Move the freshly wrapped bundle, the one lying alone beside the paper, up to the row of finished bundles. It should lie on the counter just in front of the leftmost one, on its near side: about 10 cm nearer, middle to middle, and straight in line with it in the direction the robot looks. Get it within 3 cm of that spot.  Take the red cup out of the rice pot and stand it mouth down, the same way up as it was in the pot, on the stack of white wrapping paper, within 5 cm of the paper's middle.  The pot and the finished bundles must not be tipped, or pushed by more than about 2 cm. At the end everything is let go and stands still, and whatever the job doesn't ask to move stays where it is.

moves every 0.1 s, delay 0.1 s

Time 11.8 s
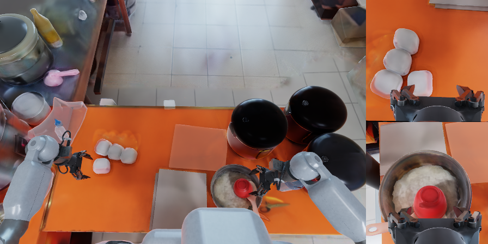C563 R581766309459591497518511598090e658692231 L402773328530595503505501400088e377696237

R494512498
R495509497
R495509497
R494512498
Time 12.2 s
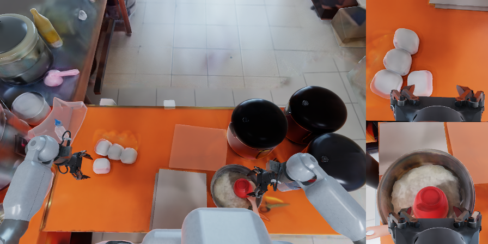C563 R579770309459591498518511598090e658692232 L402773328530595503505501400088e377696237

R494509497
R494508497
R494511498
R495509497
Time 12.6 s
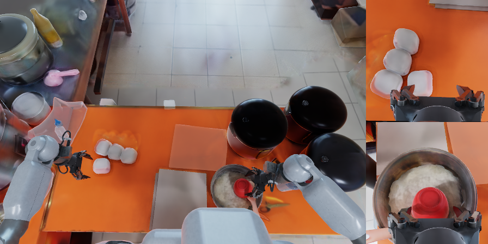C563 R578774309459591497518511598090e658693233 L402773328530595503505501400088e377696237

R495507497
R495508498
R495507497
R496505497
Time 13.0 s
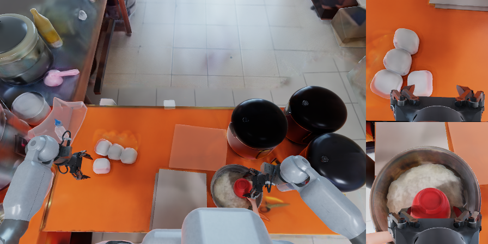C563 R576777309459591497518511598090e658693234 L402773328530595503505501400088e377696237

R498503498500500500476
R498501498500500500476
R499501498499500500482
R500501499499500500482
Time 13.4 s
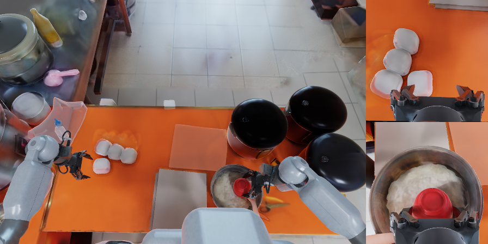C563 R576777308459591497518511598085e658693235 L402773328530595503505501400088e377696237

R500500499500500500482
R500495500
R500489499
R492477499500497501490
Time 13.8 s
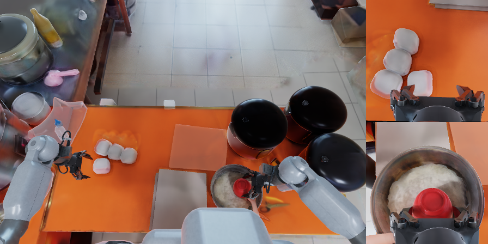C563 R576777308459591496518512598085e658694235 L402773328530595503505501400088e377696237

R485467499501494502490
R472467500502489504490
R463471498502486506490
R458473497501484506490
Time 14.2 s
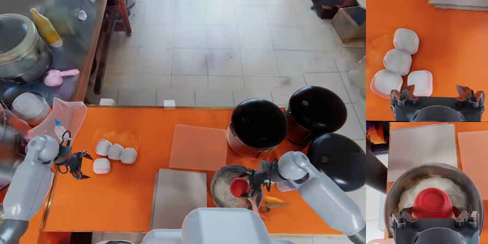C563 R568765306456590492507513599085e658696239 L402773328530595503505501400088e377696237

R457473496501484506490
R456473498502484506490
R457473497502484506490
R458472497502484507490
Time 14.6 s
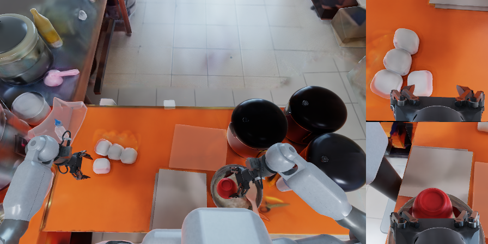C563 R551755303452586482483512598085e656703255 L402773328530595503505501400088e377696237

R458472496501484507490
R457473496501484506490
R458473495501484506490
R475483498501491503490
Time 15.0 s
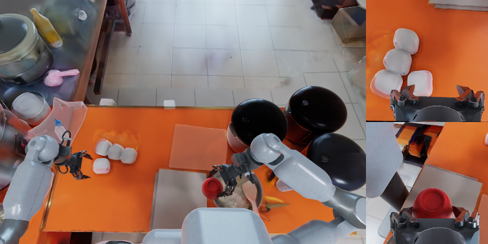C563 R535744300450581471461508592085e650705273 L402773328530595503505501400088e377696237

R492494501501497501490
hold
hold
hold
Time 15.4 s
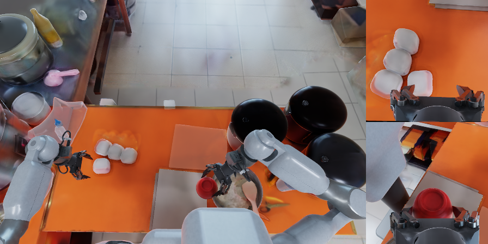C563 R531741300450581469456507590085e646704279 L402773328530595503505501400088e377696237

R496506503e497501505
R485525508500497501490e491506514
R471550512500493502490e481513526
R459571507499490502490e473519535
R452584496498489503490e466524537
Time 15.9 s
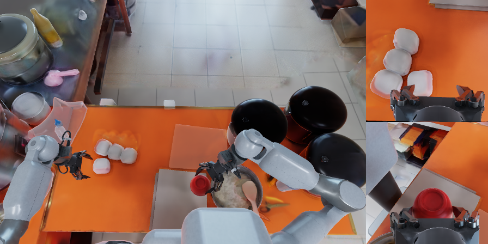C563 R523755305449580468451503587085e642707285 L402773328530595503505501400088e377696237

R451588482497488503490e463526535
R457582472497488503490e463525530
R466566469498489503490e469521523
R480541476498493502490e479514513
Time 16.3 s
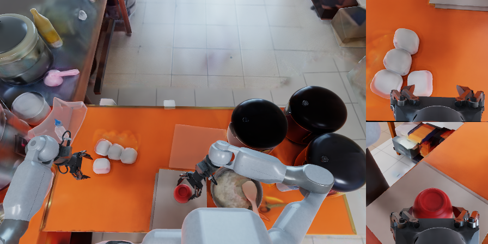C563 R504788299450577460438501578085e629716297 L402773328530595503505501400088e377696237

R491517488499497500490e491507506
R497504498
hold
hold
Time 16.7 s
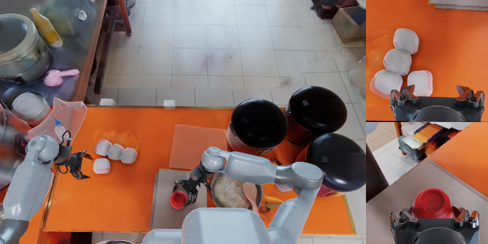C563 R501795294452576457434502576085e625719300 L402773328530595503505501400088e377696237

hold
R499501501
R500504501
R500505500
R500504500
R500505499
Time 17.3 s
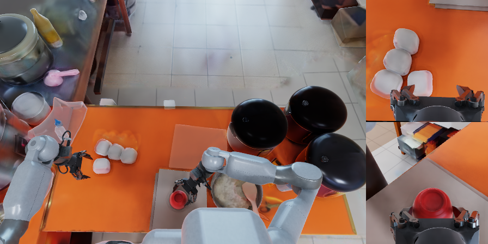C563 R501796295452576457435501576085e624720300 L402773328530595503505501400088e377696237

R500506499
R500506499
R500504500
R500505499
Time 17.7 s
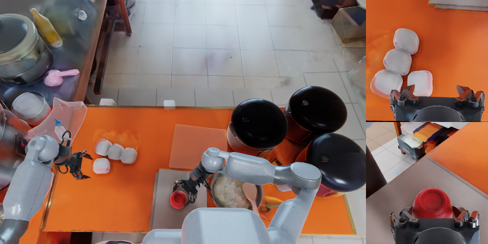C563 R501798295452576457435501576085e624721300 L402773328530595503505501400088e377696237

R500506499
R501506499
R500500500
hold
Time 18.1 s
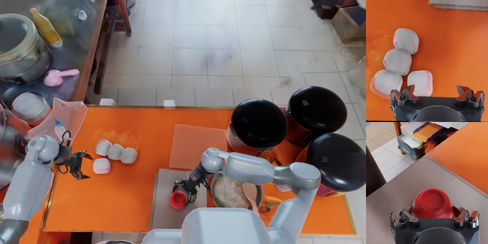C563 R500799295451576457435501576085e624721300 L402773328530595503505501400088e377696237

hold
hold
hold
R500500500500500500514
R500500500500500500506
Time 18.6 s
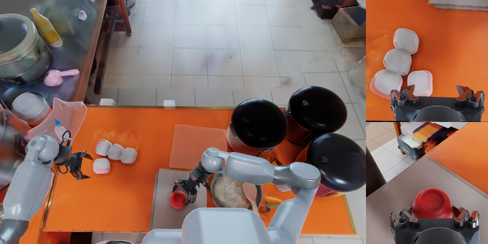C563 R500799295452576457435501576085e624721301 L402773328530595503505501400088e377696237

R501499500
R501498500
R506478505
R512457510
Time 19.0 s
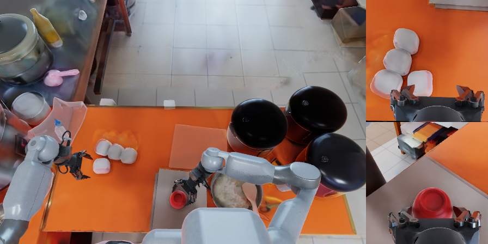C563 R501797295452576456434502575089e624720301 L402773328530595503505501400088e377696237

R513447517
R513448517
R512448515
R512448515
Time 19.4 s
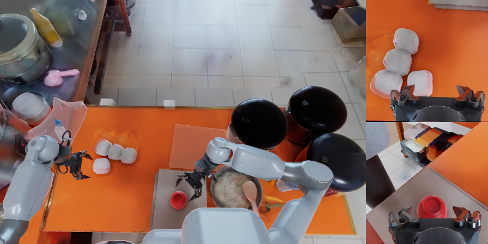C563 R506777299452576456434503575089e628711300 L402773328530595503505501400088e377696237

R507468511
R502489507e503488499
Re502493500
hold
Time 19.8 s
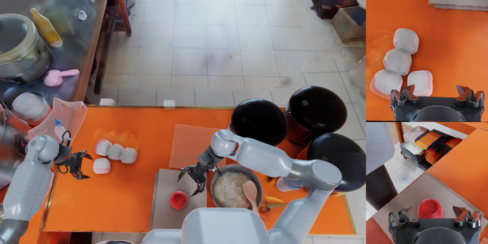C563 R508767302452576457434501575089e630705299 L402773328530595503505501400088e377696237

hold
hold
hold
hold
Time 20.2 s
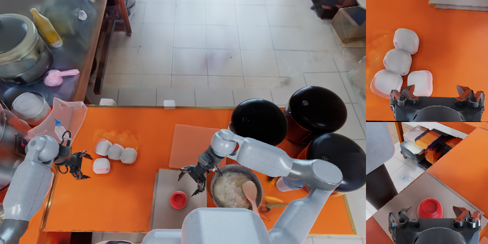C563 R508767302452576457435501576089e631705299 L402773328530595503505501400088e377696237

hold
hold
hold
hold
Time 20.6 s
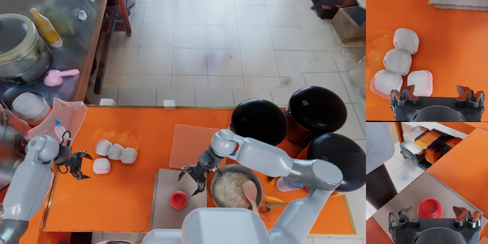C563 R508767302452576457435501576089e631705299 L402773328530595503505501400088e377696237

hold
hold
hold
hold
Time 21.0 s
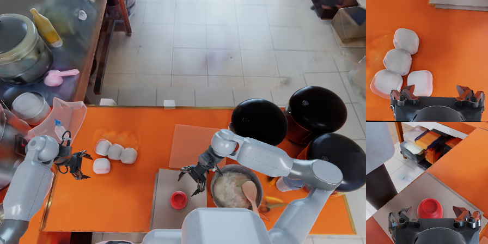C563 R508767302452576457435501576089e631705299 L402773328530595503505501400088e377696237

done
